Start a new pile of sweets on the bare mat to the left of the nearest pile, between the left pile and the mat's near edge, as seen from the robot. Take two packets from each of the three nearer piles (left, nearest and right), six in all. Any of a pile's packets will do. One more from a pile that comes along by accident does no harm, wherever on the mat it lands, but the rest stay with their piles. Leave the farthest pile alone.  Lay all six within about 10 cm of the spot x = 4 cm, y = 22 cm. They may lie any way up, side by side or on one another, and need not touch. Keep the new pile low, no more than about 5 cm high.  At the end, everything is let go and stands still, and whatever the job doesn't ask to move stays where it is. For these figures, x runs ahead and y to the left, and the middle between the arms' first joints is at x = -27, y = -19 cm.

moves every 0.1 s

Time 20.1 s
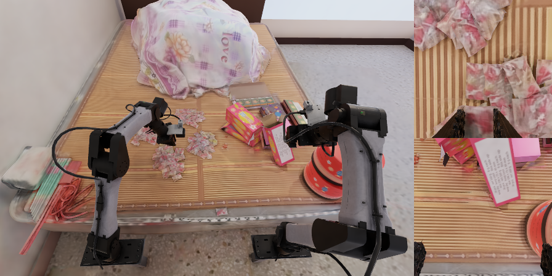C552 R582625351499588547600500504094 L463682385537593502503501400024

L466502481499488500500
L459500484501485500500
L458500489503484499500
L460502490503484499500
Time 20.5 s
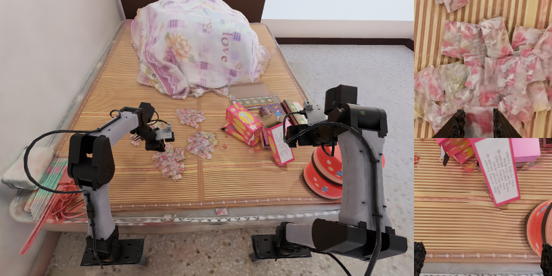C552 R582625351499588547600500504094 L452681377536593503515497401024

L460504488503484499500
L460505487502484500500
L471505492503488500500
L471504492503488500500
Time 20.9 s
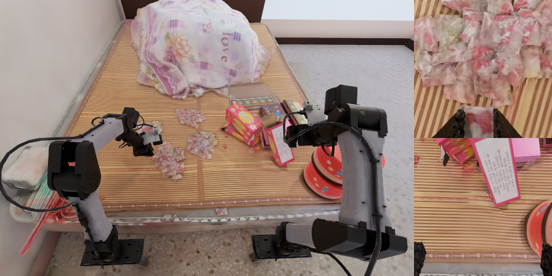C552 R582625351499588547600500504094 L439680371535593509530498405024

L468506489502487499500
L461506484501485499500
L468505489502487499500
L470505490502488500500
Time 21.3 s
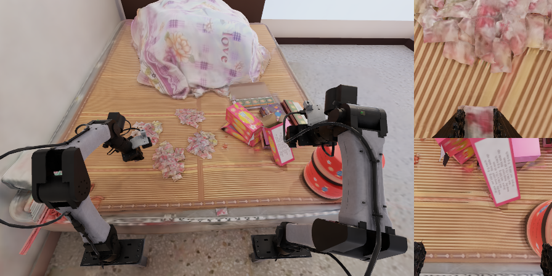C552 R582625351499588547600500504094 L428680366534593514543498410024

L470506488502488500500
L462507483501486500500
L468506487501488500500
L469506487501488500500
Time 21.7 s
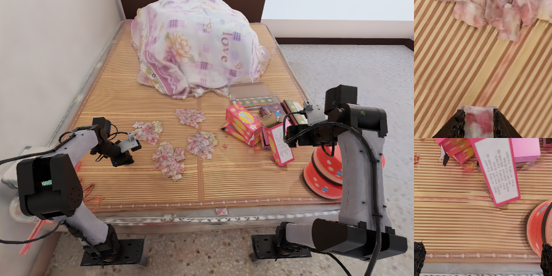C552 R582625351499588547600500504094 L418679361532593518554498416024

L469507485501488499500
L463508480500486499500
L470507485501489499500
L472508486501490499500
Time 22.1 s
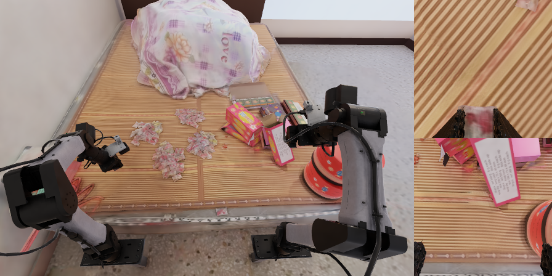C552 R582625351499588547600500504094 L407679355529593522566498425024

L471511483501490499500
L464514479500488499500
L472511485501491499500
L480518490502494499500
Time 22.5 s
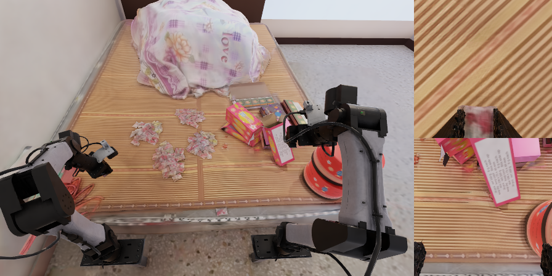C552 R582625351499588547600500504094 L397681349526593524575496434024

L486524492502496500500
L486529491502496499500
L486526494502496499500
L489523498503497500500
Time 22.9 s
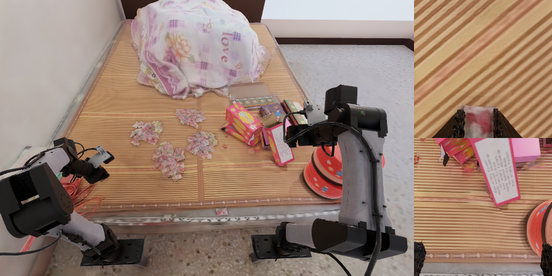C552 R582625351499588547600500504094 L392686346524593526579497438024

L494524500
L499525499
L500525500
L500525499
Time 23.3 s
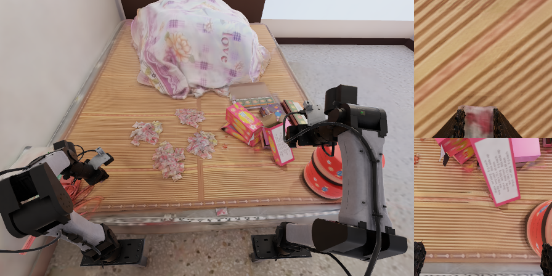C552 R582625351499588547600500504094 L391689347523593528579499439024

L500526499
L501525498
L501524497
L501521497499501498516
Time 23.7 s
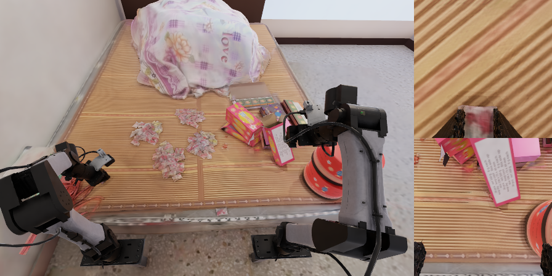C552 R582625351499588547600500504094 L391691347523593529579499439027

L502519497499501497516
L502517497499501497509
L502516497
L502516497
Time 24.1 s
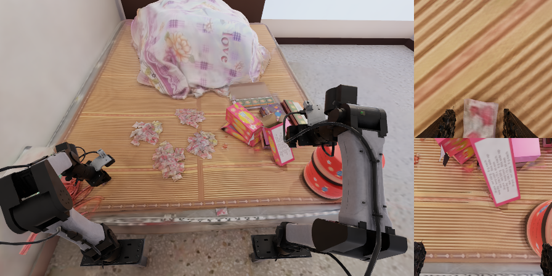C552 R582625351499588547600500504094 L391692347523593528579499438039

L502516497
L503513497
L503507498
L503504499
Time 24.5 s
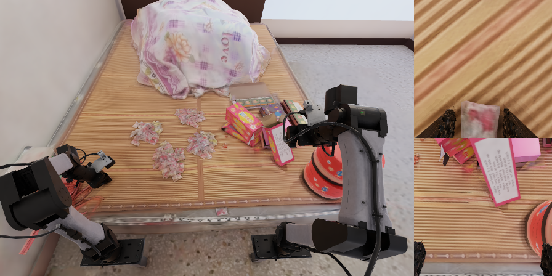C552 R582625351499588547600500504094 L391695347525593529579498438039

L503504498
L503504497
L503504496
L502504496
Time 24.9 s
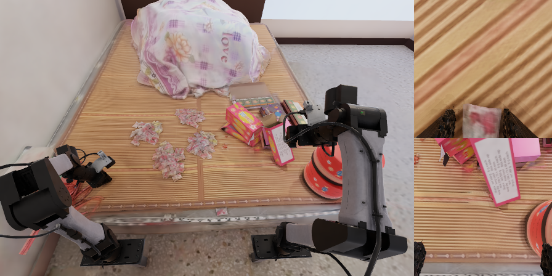C552 R582625351499588547600500504094 L391695347525592530579499438039

L502504496
L502491497498499500500
L501479499
L511466508499494499500
L521453517498488497500
L529454526499482497500
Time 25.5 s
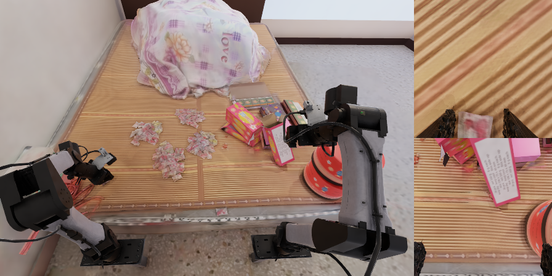C552 R582625351499588547600500504094 L395690350526592529581496441039

L532461529499477496500
L524474521498478497500
L521480523498475497500
L520481530501474498500
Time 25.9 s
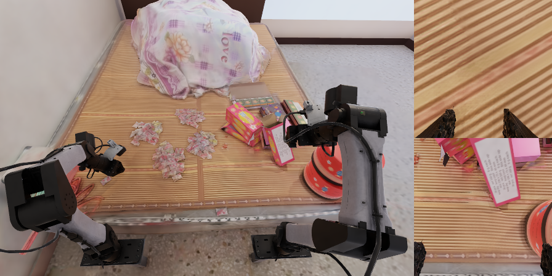C552 R582625351499588547600500504094 L407687355528592528589487456039

L515481530503476499500
L518481536505476499500
L519482540505474499500
L515482538506477500500
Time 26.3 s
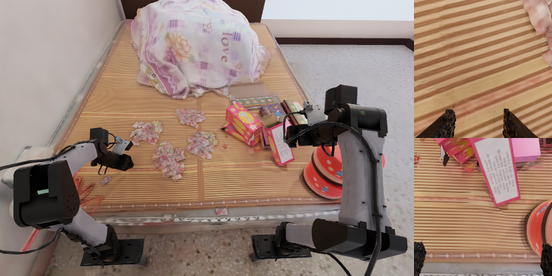C552 R582625351499588547600500504094 L416687361526592531595482473039

L518483541506476499500
L519484543507474499500
L515483541507476499500
L519483543508475499500
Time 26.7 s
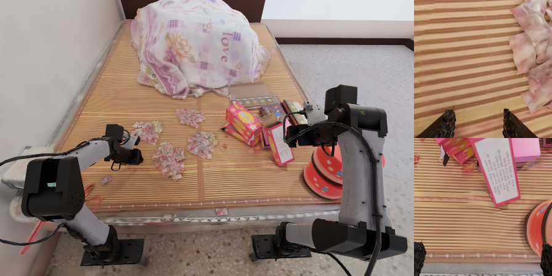C552 R582625351499588547600500504094 L424688368523591533597479490039

L520481546509473498500
L517481544510476499500
L519480544510477499500
L516480542511477499500
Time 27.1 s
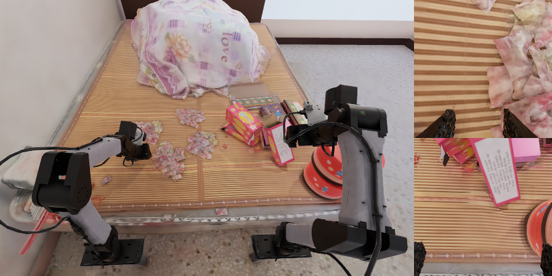C552 R582625351499588547600500504094 L432689375519591537597477507039

L515479542511478499500
L512479537511481499500
L509478535510483500500
L506478533510484500500
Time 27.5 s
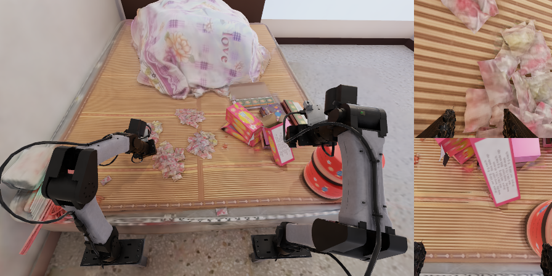C552 R582625351499588547600500504094 L437689381515590541595475520039

L506478531510486501500
L506479528510488501500
L505479527510489501500
L505478528510490501500
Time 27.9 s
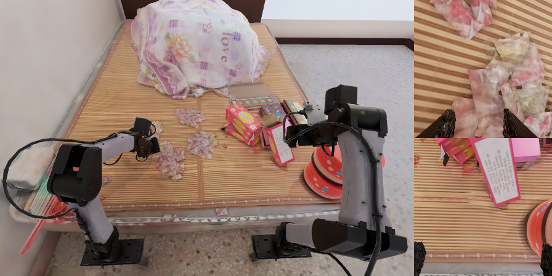C552 R582625351499588547600500504094 L439689383512590542593475527039

L505478528511491501500
L505477527511491501500
L503478524510492501500
L501477524510494501500
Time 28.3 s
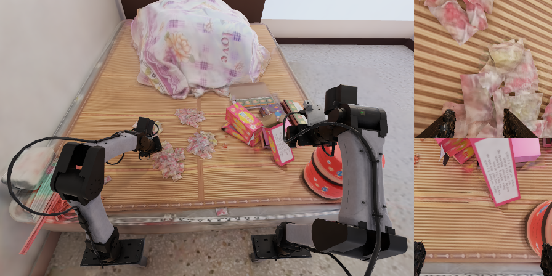C552 R582625351499588547600500504094 L441690385511589544592474531039

L500477523510495501500
L499477522510495502500
L499478521509495502500
L499478521509496502500
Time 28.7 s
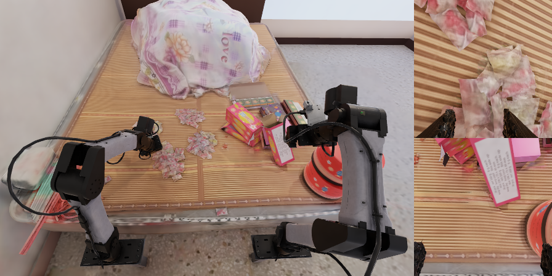C552 R582625351499588547600500504094 L440688387510588546591474532039

L500481518508497501500
L500488511505498501500
L499495504
L500497501
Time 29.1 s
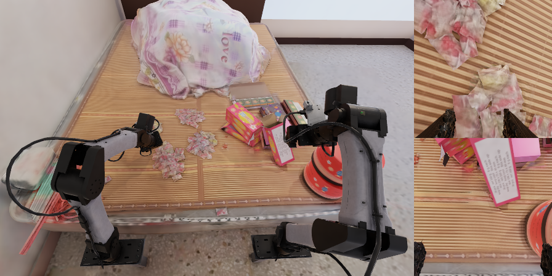C552 R582625351499588547600500504094 L440685390507586551591473533039

L500498501
L501498500
L501498500
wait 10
L500506498496500502500
L499513496492499504500
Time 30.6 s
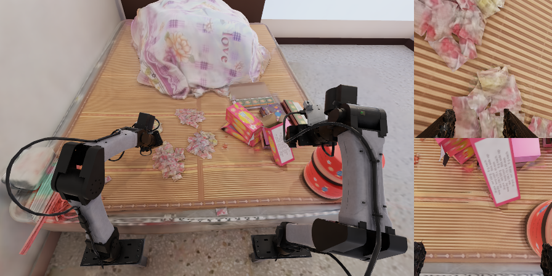C552 R582625351499588547600500504094 L441683391507585552591473532039

L498521494490499504500
L495535487486499505500
L492540482485498505500
L491536482487498505500
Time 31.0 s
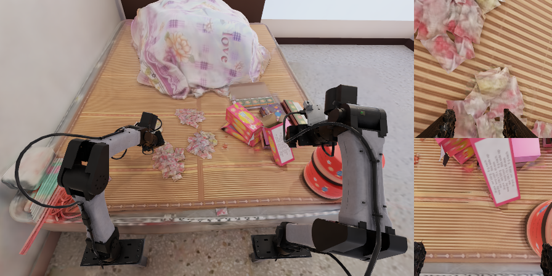C552 R582625351499588547600500504094 L441688392506588547591476533039

L492525486490498504500
L493519488492498504500
L493519488492499504500
L494519488492499504500
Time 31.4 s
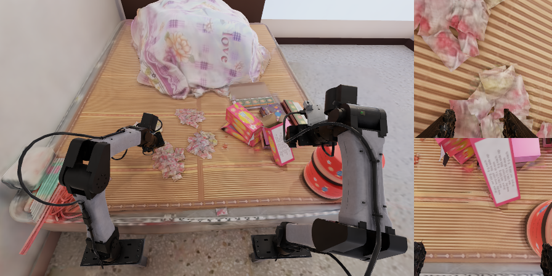C552 R582625351499588547600500504094 L441689391505588546591477534039

L494518488492499503500
L494518488492499503500
L495515489493499503500
L496510492495499502500
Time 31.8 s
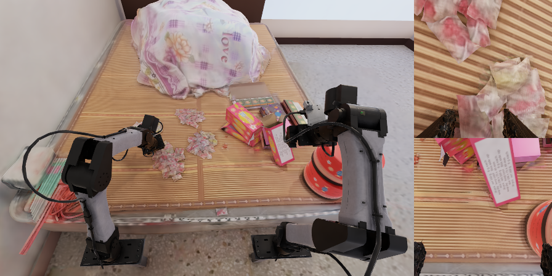C552 R582625351499588547600500504094 L440693389503591541592481535039

L497509495497499501500
L498509497497499501500
L499511497
L499512497497500501500
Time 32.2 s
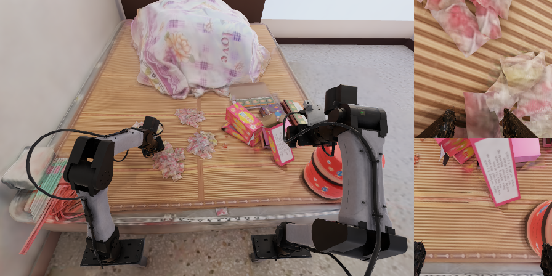C552 R582625351499588547600500504094 L439695388502592539592483537039

L500507498
L500504499
L500504499499500500495
L500504499499500500495
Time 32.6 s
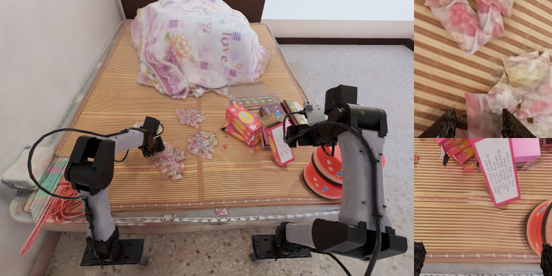C552 R582625351499588547600500504094 L439696388501593538592484537036

L501503499499500500495
L501503499499500499495
L501503498499500499495
L501503498499500499495
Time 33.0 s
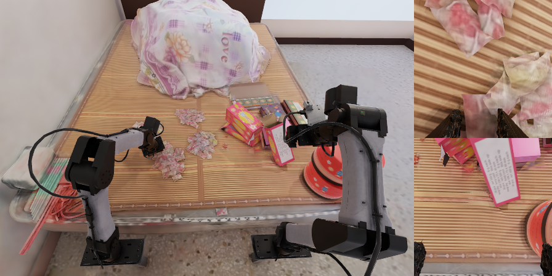C552 R582625351499588547600500504094 L439696388501593538591484537029

L501503498499500499495
L501503498499500499495
L500503498499501500495
L500503498499501500495
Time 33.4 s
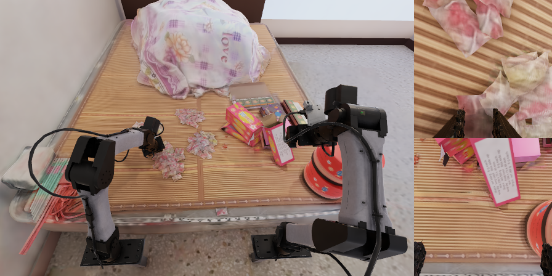C552 R582625351499588547600500504094 L440696388502593538591483537023

L500503498499501500495
L500503498499500500495
L500503498499500500495
L500498499501500500508
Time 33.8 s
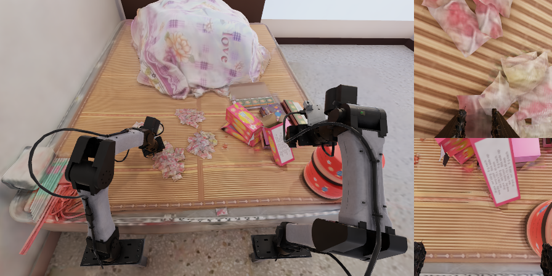C552 R582625351499588547600500504094 L440696388502593538591483537022

L500493500
L500486502504500499500
L500478504506500499500
L501468505508500498500
L501459507510500497500
L501453507512500497500
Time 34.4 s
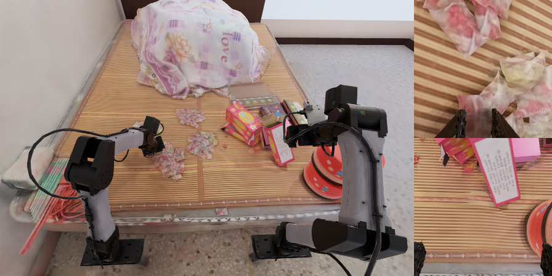C552 R582625351499588547600500504094 L440695388502592539591482537022

L502450508513500497500
L502455506511501497500
L501463505510500498500
L501470503508500498500
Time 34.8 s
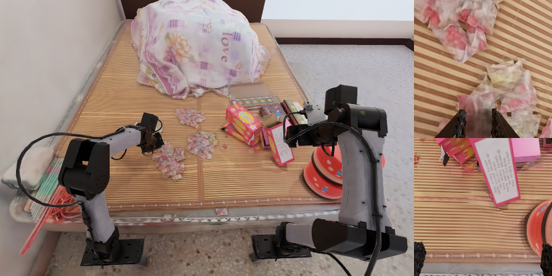C552 R582625351499588547600500504094 L440689389503590544591479536022

L501472503507501498500
L500473503507500498500
L501473503507500498500
L502473503507501498500
L501473503507500498500
L501475502506500499500
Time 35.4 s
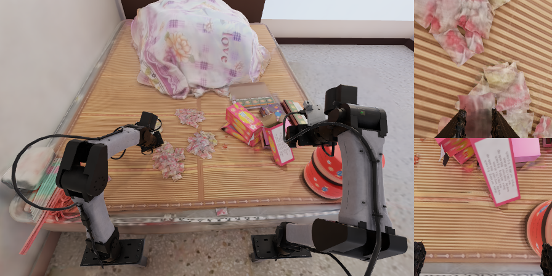C552 R582625351499588547600500504094 L440685390504588547591478535022

L501482502505500499500
L501493501
hold
L500503500
